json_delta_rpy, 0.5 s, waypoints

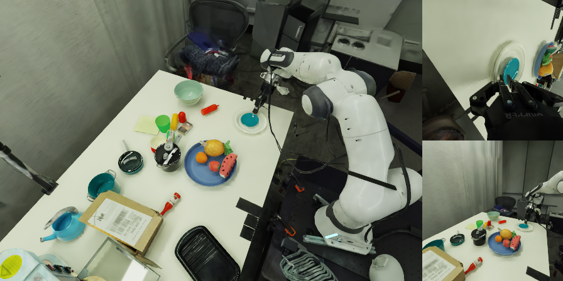R 492 -419 34, 14 60 -79, 14 77 62, 17. Camera 349 433 955, 25 -51 -83, -90 -44 0

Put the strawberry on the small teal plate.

{"arm": {"position": {"x": -4.9, "y": 24.1, "z": 97.8}, "rotation": {"roll": -7.8, "pitch": 2.7, "yaw": 0.8}, "grip": 0.79}}
